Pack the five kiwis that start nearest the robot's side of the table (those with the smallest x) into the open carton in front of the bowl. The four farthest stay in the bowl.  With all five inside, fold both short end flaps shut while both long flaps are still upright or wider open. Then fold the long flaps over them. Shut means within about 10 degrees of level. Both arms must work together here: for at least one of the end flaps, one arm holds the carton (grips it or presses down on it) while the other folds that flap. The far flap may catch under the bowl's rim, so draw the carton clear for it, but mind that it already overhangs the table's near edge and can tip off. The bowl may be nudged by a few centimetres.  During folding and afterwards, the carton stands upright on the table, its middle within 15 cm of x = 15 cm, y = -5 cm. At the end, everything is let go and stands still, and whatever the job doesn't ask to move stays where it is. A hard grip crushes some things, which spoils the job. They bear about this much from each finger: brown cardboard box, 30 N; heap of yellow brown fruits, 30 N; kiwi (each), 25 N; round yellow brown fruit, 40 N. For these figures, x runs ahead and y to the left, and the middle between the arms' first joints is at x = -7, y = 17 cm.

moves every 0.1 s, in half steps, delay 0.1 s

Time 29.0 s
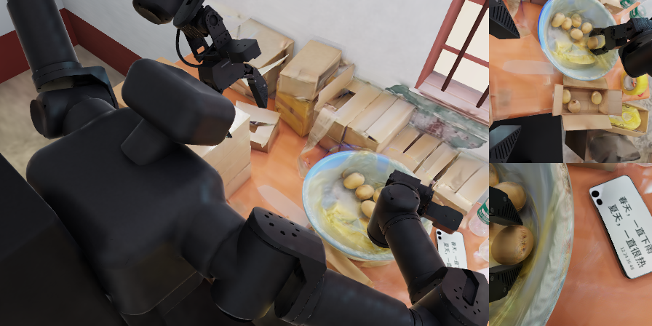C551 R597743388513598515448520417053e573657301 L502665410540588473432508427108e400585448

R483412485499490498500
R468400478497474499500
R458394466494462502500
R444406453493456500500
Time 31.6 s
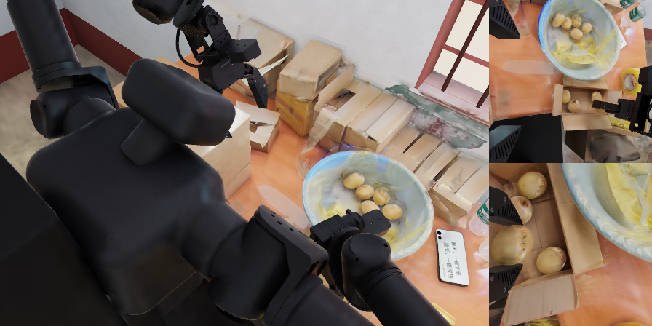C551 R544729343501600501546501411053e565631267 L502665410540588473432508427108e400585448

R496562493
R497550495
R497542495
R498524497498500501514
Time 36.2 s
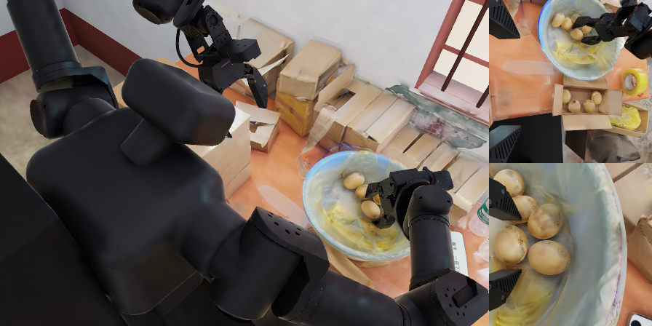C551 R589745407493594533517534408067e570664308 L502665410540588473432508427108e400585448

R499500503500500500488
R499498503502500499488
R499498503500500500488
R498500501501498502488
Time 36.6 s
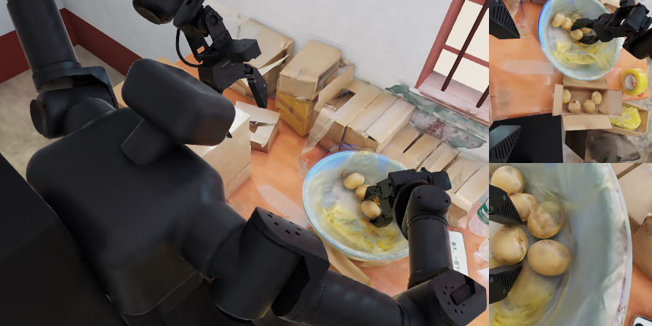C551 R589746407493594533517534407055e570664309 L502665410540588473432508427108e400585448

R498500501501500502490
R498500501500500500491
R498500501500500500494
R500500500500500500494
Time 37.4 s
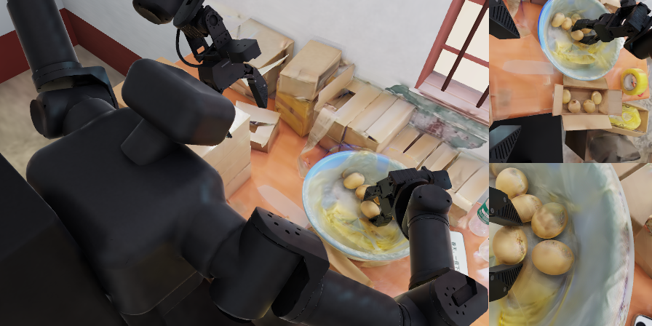C551 R588743406492594532518533407052e571663307 L502665410540588473432508427108e400585448

R486414469501492497500
R462410455498484497500
R446410442494478495500
R433416437494474495500
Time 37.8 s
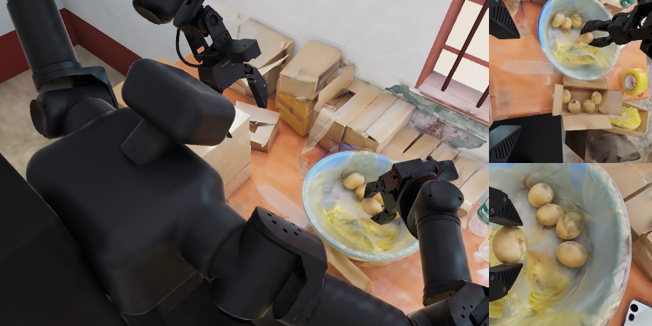C551 R583727398491595529526531408052e572656298 L502665410540588473432508427108e400585448

R432422432494474495500e498462443
R427440421491474494500e493460440
R421458416491474494500
R418480408492474496500
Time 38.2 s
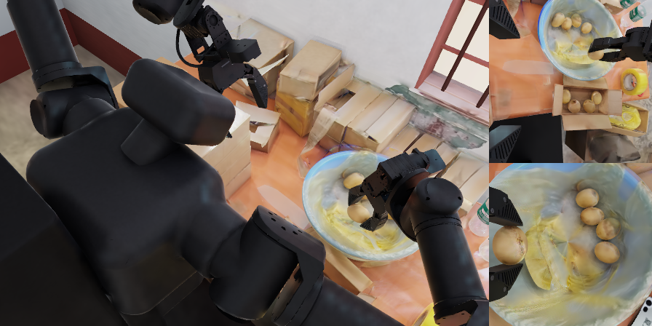C551 R568713383490597522544524413052e572647286 L502665410540588473432508427108e400585448

R419492402492476496500
R424514406489476495500
R429530413489476495500
R446538435493482497500
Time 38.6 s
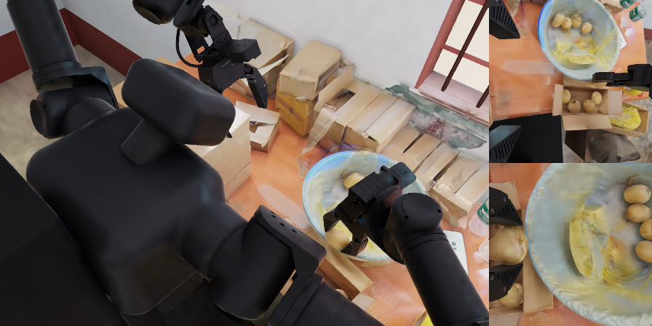C551 R552713364491598515559517421052e569637275 L502665410540588473432508427108e400585448

R462536455494488499500
R481520476496494501500
R492506491
hold
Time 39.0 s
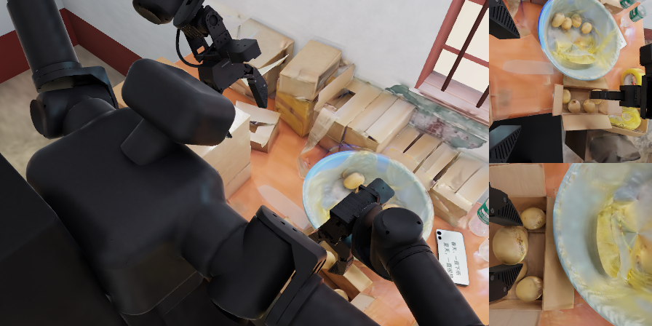C551 R546719357490599511565514426052e568634272 L502665410540588473432508427108e400585448

hold
R501524502
R501550502500502500500
R498574497
R497586495
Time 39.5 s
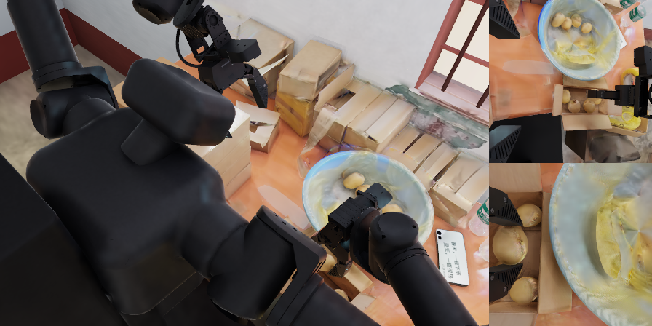C551 R546725357491599511565514425052e568637272 L502665410540588473432508427108e400585448

R495580496
R495568496
R499554498
R499546498
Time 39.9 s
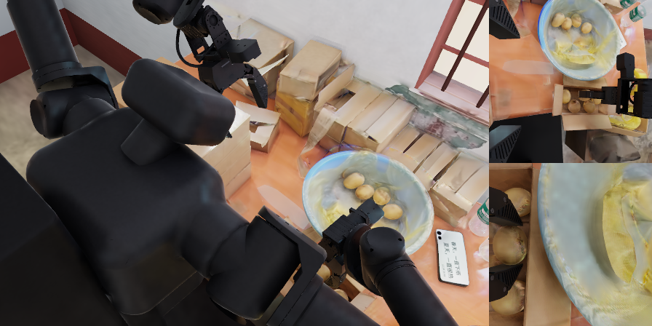C551 R546740357491599511565514425052e568644274 L502665410540588473432508427108e400585448

R499526498500502500514
R497508499500502500509
R500500500499500498506
hold
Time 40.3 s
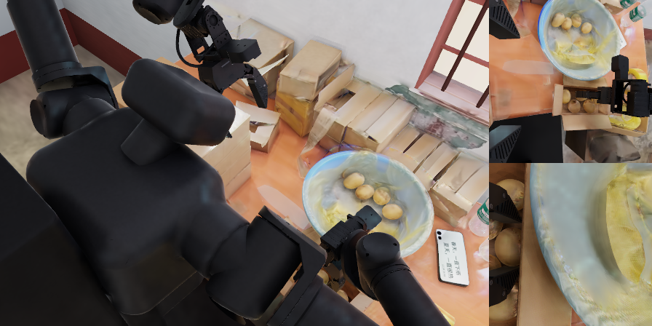C551 R546744357491599511564514425060e568646275 L502665410540588473432508427108e400585448

hold
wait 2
R500476500
R502450499503500501500
R507422500
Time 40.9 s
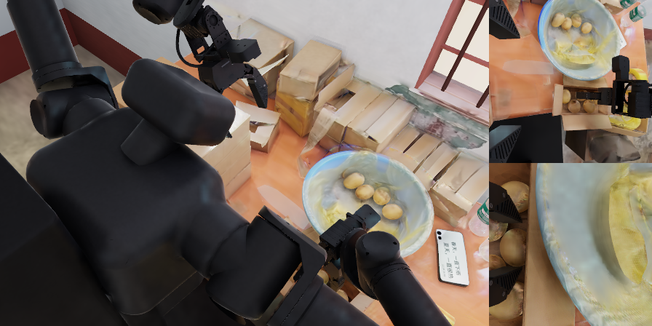C551 R545741356490599510564514425061e568645274 L502665410540588473432508427108e400585448

R509406499
R521406478496498498495
R536414456492498498495
R553446432486500497488
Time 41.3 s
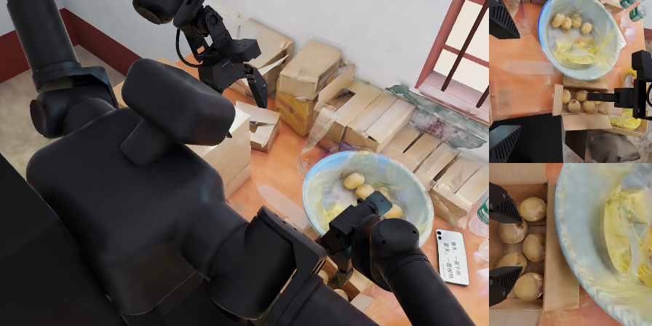C551 R546724352489599508565514425059e567633270 L502665410540588473432508427108e400585448

R562474417484500498490
R561488412484502498488
R560488414484502498489
R545490431486502500488
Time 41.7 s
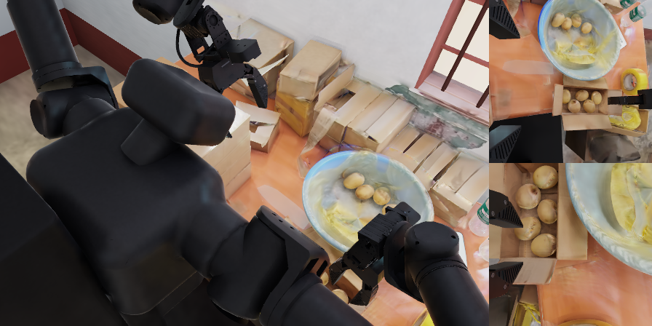C551 R557718336489599498566505425046e563621265 L502665410540588473432508427108e400585448

R536492449490502500492e492466498
R519496475e497474502
R511500488
hold
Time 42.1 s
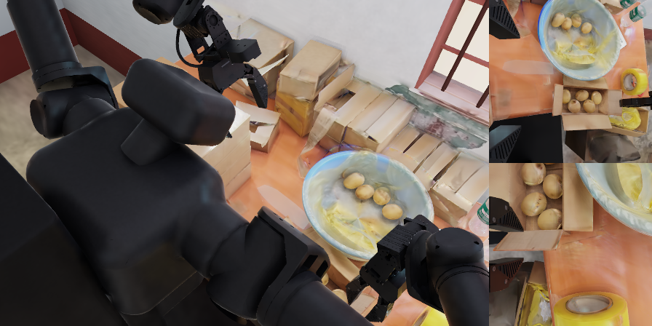C551 R562717328489599492565501424036e561615264 L502665410540588473432508427108e400585448

hold
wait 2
R504526499497500499500 L509518484503502505492
R503554501 L516534470506504508492
R483548514498500501492 L525554452507506514484
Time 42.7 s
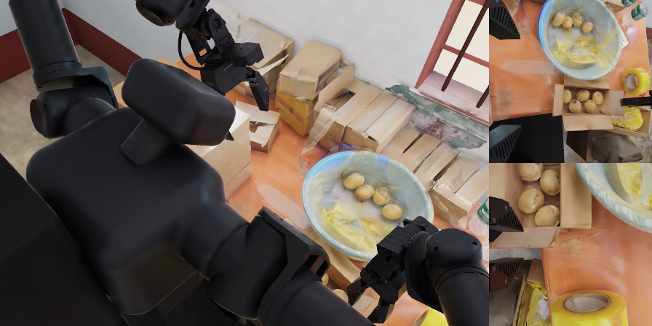C551 R563721327490599491566500424036e562617264 L504668408538589474432508427105e405583447

R470526527498500501492 L532566444508508519484
R469530529499498503486 L533576439509510520484
R474542525501498502489 L533578441511510519484
R485552510500500500491 L527586448508508516484
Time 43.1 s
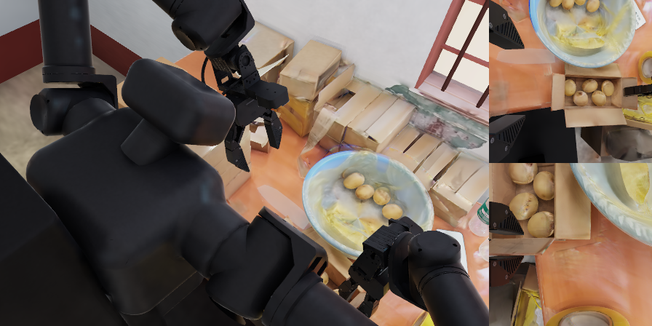C551 R560728332490599491566499425025e565625267 L510682397525595479427504431086e429577442

R491556501499500503495 L523592455506506513484
R495534496499500503487 L511598466504502509484
R496510498498500501487 L505602475503500508484e582570517
R499500498500500500489 L496602483502500506484e569584530
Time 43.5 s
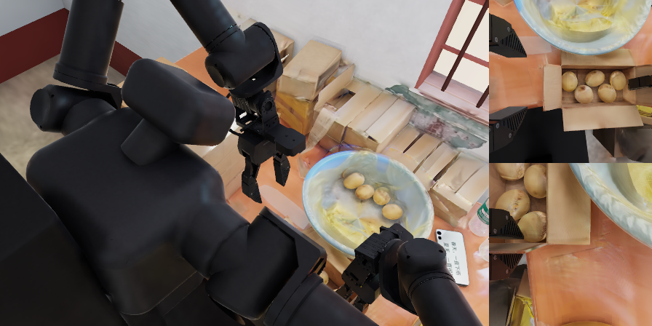C551 R558736333490599490566499425012e566631269 L514700389517597483425502434066e451582437

R497500502500500500493 L495600482501502504484
L495578486501500504484
L496560493501500504484e531566520
L501530497501500502484e512546521
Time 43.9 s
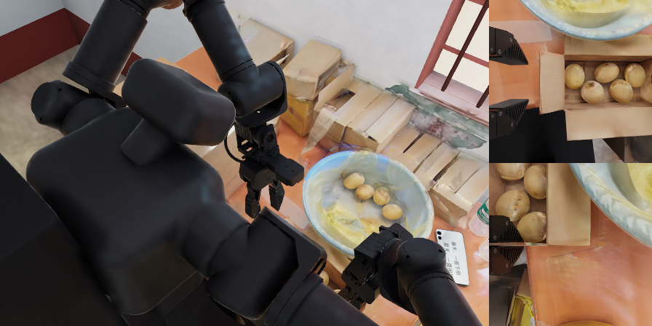C551 R558736333490599490566499425003e566632269 L514718387514598485425501434046e462595440

L499510491498500501484
L502498496500500500484
L500500500500500500484
L502500499500500500484
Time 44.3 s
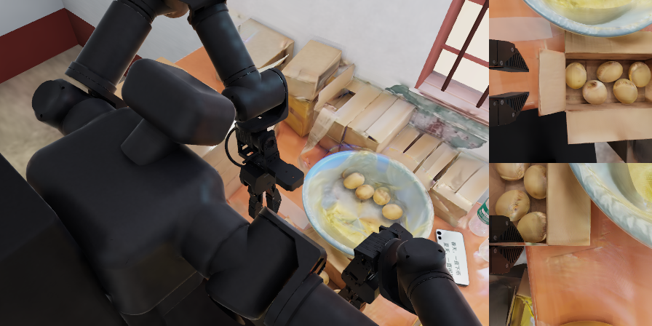C551 R558736333490599490566499425003e566632269 L514721386514598485425500434026e464600443

L502500499500500500485
L502500499500500500488
L500500500500500500490
L500500500500500500493
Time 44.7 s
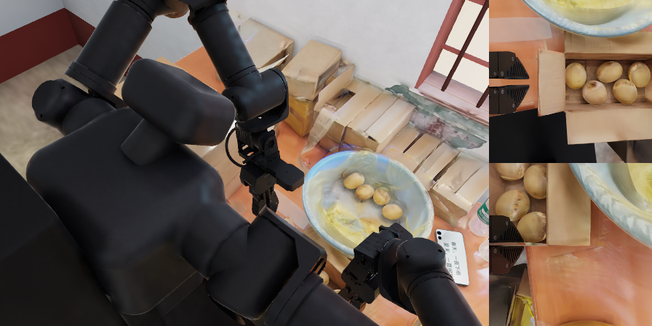C551 R558736333490599490566499425003e566632269 L514721386514598485425500434006e464600442

hold
hold
hold
L502526496
L506552491
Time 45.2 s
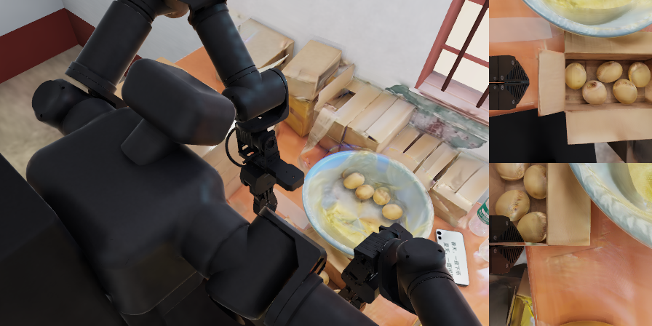C551 R558736333490599490566499425003e566632269 L514721386514598485425501434000e464601443

L515536475497500499500e520560511
L527506462493500497500e515552512
L543482446490500492500
L546478450490502490500
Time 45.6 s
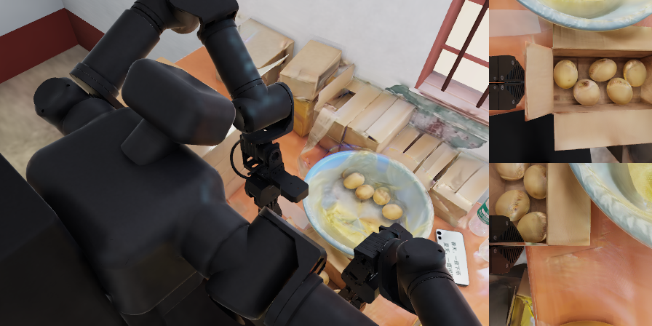C551 R558736333490599490566499425003e566632269 L518726381515597482425500434000e468611444

L546488447489502491500e512544504
L546502447489500491500e513562508
L541518446486498490500
L538528453487500492500
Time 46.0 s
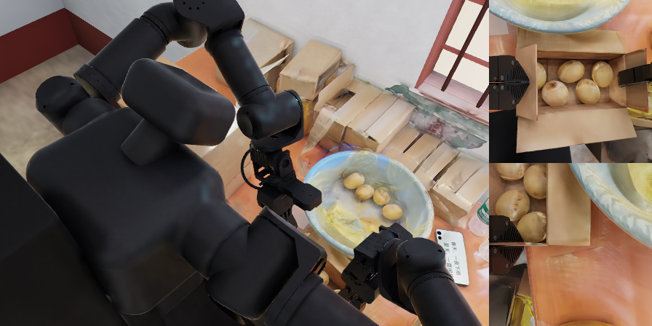C551 R558736333490599490566499425003e566632269 L528725370522594475424501435000e471618443

L529532464491500494500
L521530474492500496500e506562501
L508518487e497548507
L501506494
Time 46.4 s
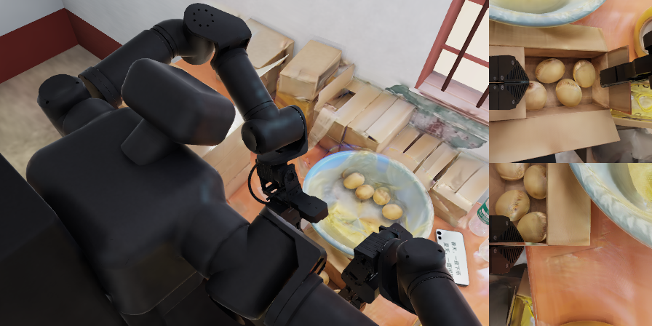C551 R558736333490599490566499425003e566632269 L533730363527591470424500435000e473628442

hold
hold
hold
hold
R484500501500504500497 L491482511503498501500
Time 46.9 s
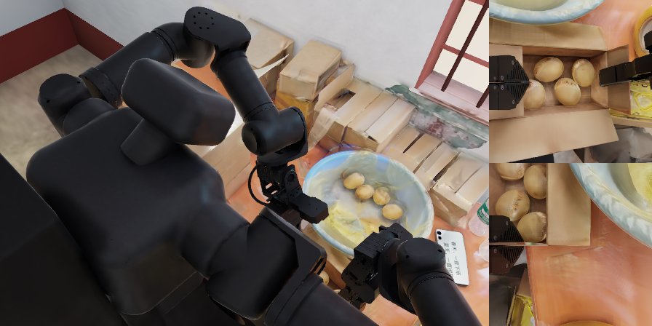C551 R558736333490599490566499425003e566632269 L533730363527591469424500435000e473629443

R467500505500508500497 L480466523503496501500
R455500509499510503497 L468442539503494501500e458472538
R452498508499510503497 L456428549504492502500e444464545
R451498514501510502498 L451414553504492502500
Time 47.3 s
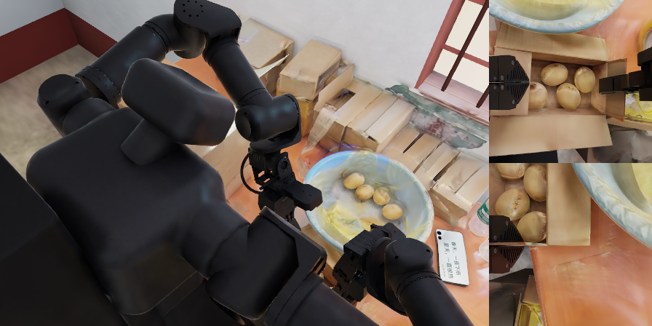C551 R552736334490599491561499421003e566632269 L528723369526592472427500432000e467625448

R452500515501510502498 L449408556504494502500
R454500517501510502498 L452406561506494501500
R455500519500510500498 L455406562506492501500
R454500521500508500498 L461406563502494496529
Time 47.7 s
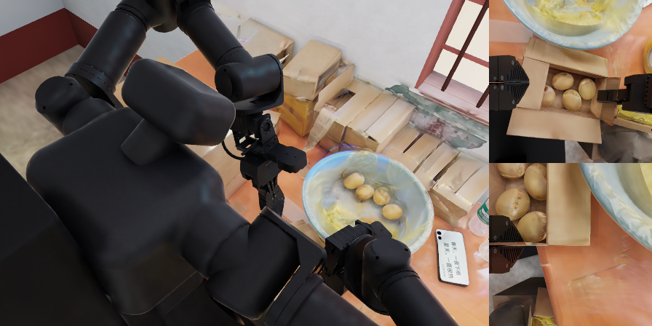C551 R544736337489599492554499416003e566635269 L517705381525594476431499428000e452613456

R456500525501508502498 L466404564502498492529
R459500525501510502498 L470402566501500487540
R460500527501510502498 L477400566502502484540
R459498528501510502498 L479408562501500487540e399474504
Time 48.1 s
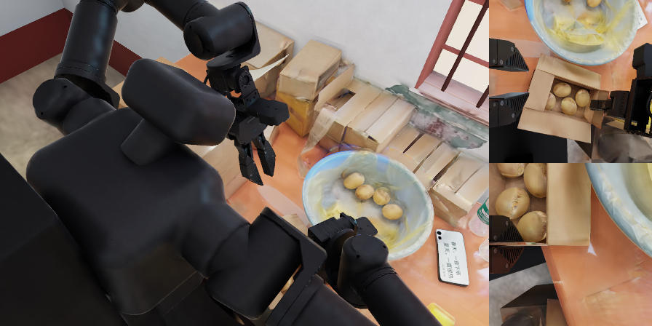C551 R535736342488599493548499412003e566643272 L510685395530592476432503426037e432605460

R461498529500510500498 L482414556501500487540e408478497
R464500529500508500498 L486436543502500489540
R466500528501508502498 L489454529503500493538
R480500516 L492478513501500497526
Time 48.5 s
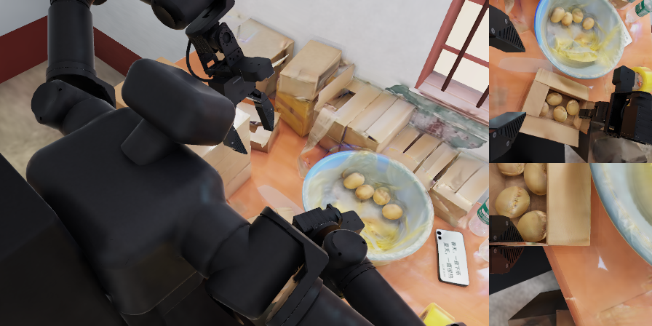C551 R528736348488599493542499409003e566652276 L506670405537590476433508427087e415602460

R493500504 L501492504501500497514
L500500500500500500505
hold
hold
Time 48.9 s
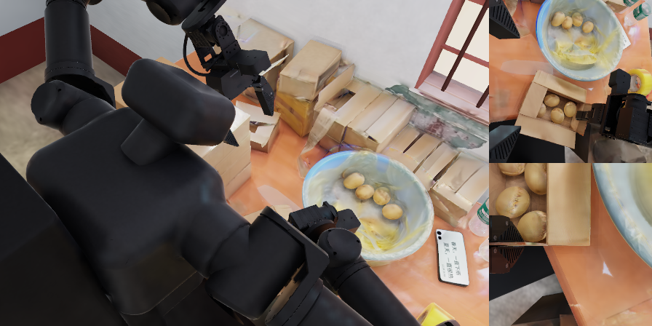C551 R526736349487599494541499409003e566655277 L506668406538589477433509426108e413602460

hold
R501500502500500500516
R501500502500500500516
R501476504500500500520
R500452507500500500513
R502440525504500499518
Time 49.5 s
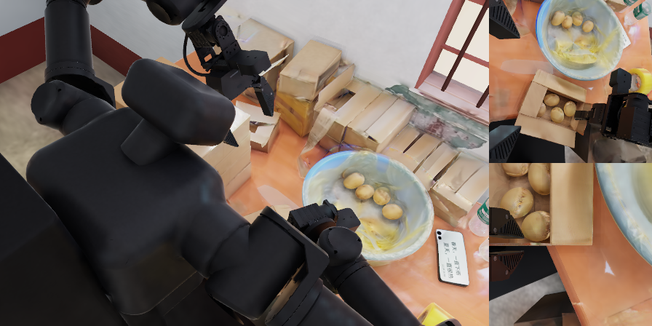C551 R526733349486599493541499409020e566654277 L506668406538590476433509426108e413602460

R504438538504500499513e515498529
R500460546511502502509
R497486548519502504500
R494504538526504509500
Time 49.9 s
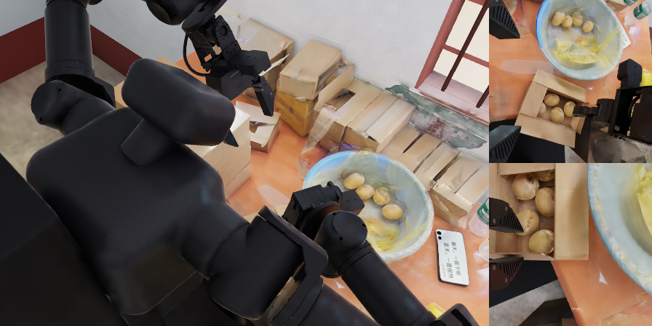C551 R525724356485599499540505408035e568652279 L506668406538590476433509426108e413602460

R496512534529504511500
R501522519525504512500
R503530515525506512500
R507530507518506509500
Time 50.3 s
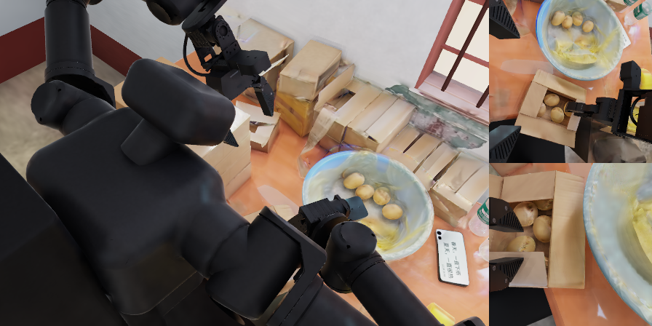C551 R523726364476595521536529411035e567645274 L506668406538590476433509426108e413602460

R505530497512504507500
R505518497507502503500
R503510493
R497492481507502510492
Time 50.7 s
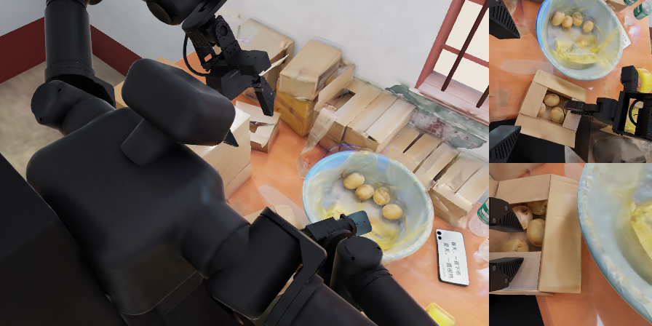C551 R524730365473591530533538413035e566637270 L506668406538590476433509426108e413602460

R491478465512504521492
R487472439515508529484
R479470430521510534484
R460482416520508515484
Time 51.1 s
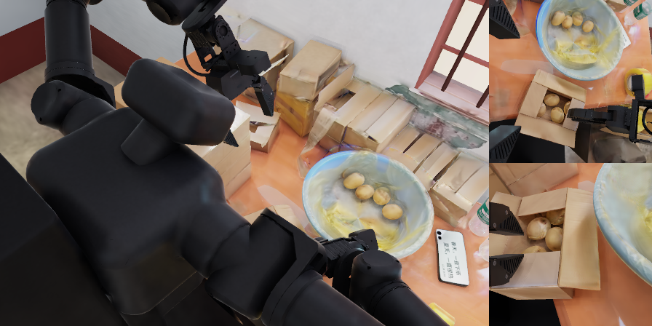C551 R519724359457580543522555419023e563620265 L506668406538590476433509426108e413602460

R438492416522506497487
R406488421522504497490
R405494424521506495495
R421496440516506499494
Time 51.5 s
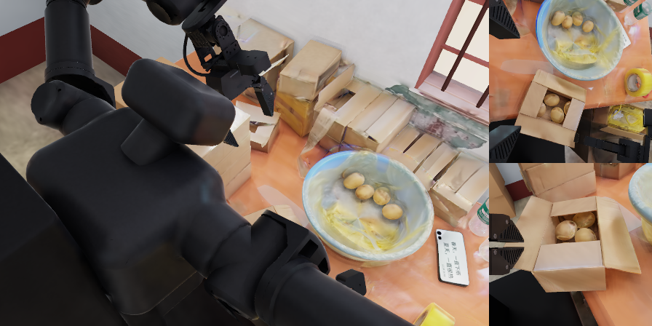C551 R507721345460570559521570431005e556603263 L506668406538590476433509426108e413602460

R436498449509508503500
R466500472
R486504483
R501502497
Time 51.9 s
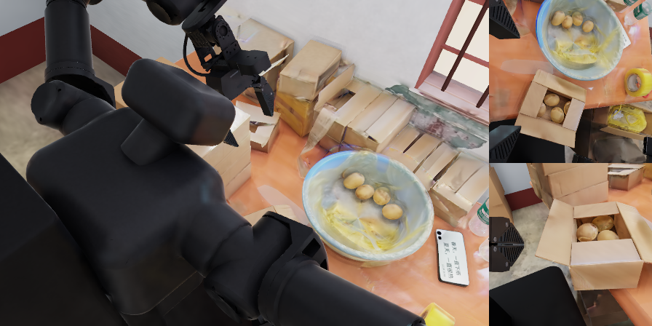C551 R497720337462566565519574436000e557606262 L506668406538590476433509426108e413602460

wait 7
R497524509502500492500
R494548519504500485500
R495540528503500493500
R504526531
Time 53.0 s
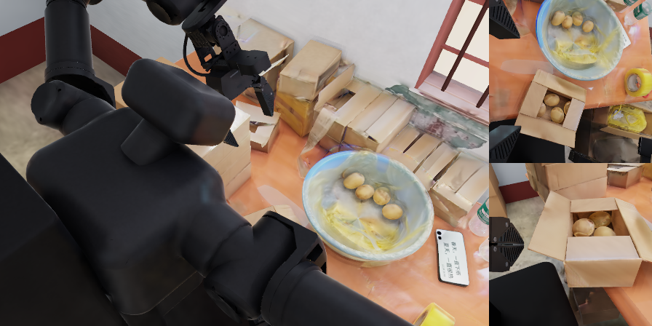C551 R497726339466568566524573436000e558613261 L506668406538590476433509426108e413602460

R526492535494500509500
R539466532487500521500
R555460545490498517500
R562472552491496508500
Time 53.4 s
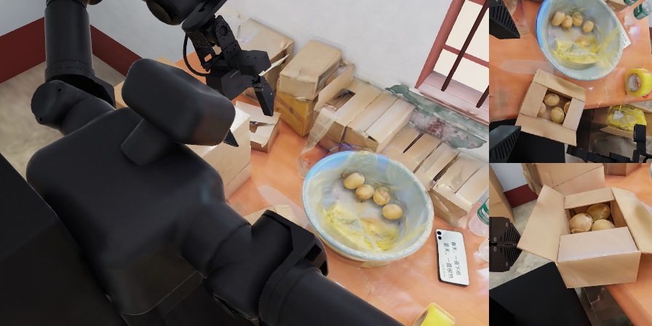C551 R501725344459569560514570430000e558612261 L506668406538590476433509426108e413602460

R557488556489496502500
R555498559488496496500
R538508566489494488500
R528516570488492479500
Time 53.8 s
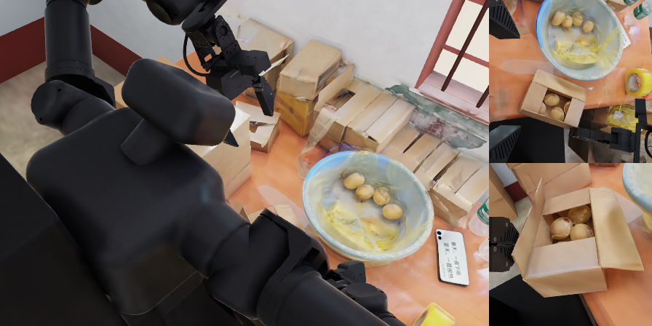C551 R511724353457574551515562423000e560615262 L506668406538590476433509426108e413602460

R510516561489494481500
R501514555492494484500
R495518542493496486500
R496520541494498487500
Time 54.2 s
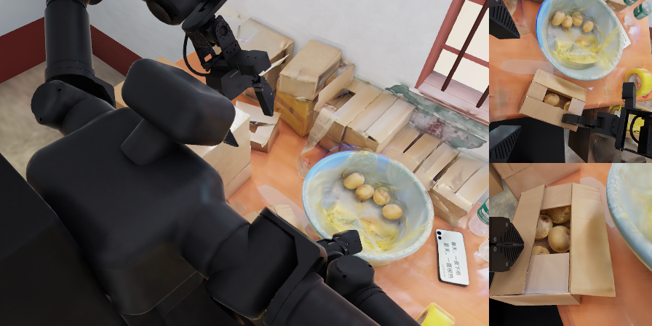C551 R515730363466585541527550418000e564632267 L506668406538590476433509426108e413602460

R493510522497498495500
R496500512
R523484494505486494500
R541470486510472486500
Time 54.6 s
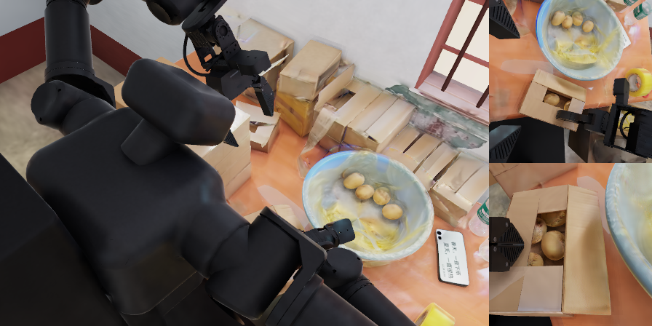C551 R514731367468587539531548418000e565640270 L506668406538590476433509426108e413602460

R566470479516460474500
R570476474522452468500
R570490464521452467500
R566500462521452467500
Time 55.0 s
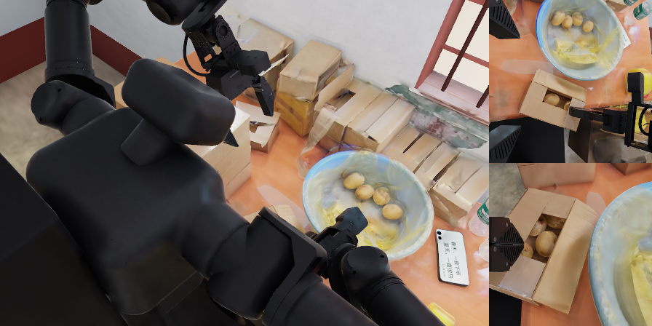C551 R524726362471586541562550440000e564625265 L506668406538590476433509426108e413602460

R562504460521452467500
R561504458522452468500e476424492
R557506459522452468500e478430496
R555514456519452468500
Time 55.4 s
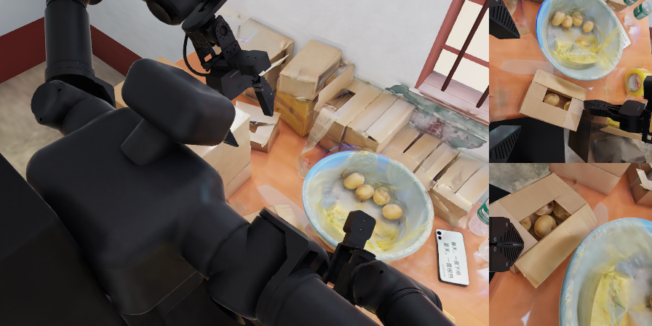C551 R537726356476585548589539477000e559612262 L506668406538590476433509426108e413602460

R546522464520452469500
R546530471521454471500
R536540482525456473500
R533550492529458475500
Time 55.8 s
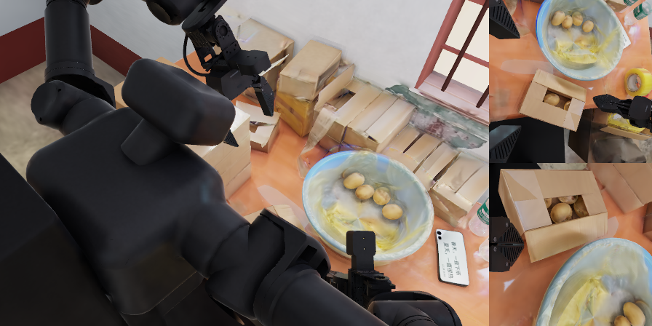C551 R547729351477581554597516517000e557608262 L506668406538590476433509426108e413602460

R521548498523466484500
R516542499517474489500
R508522502508488494500
R502510499
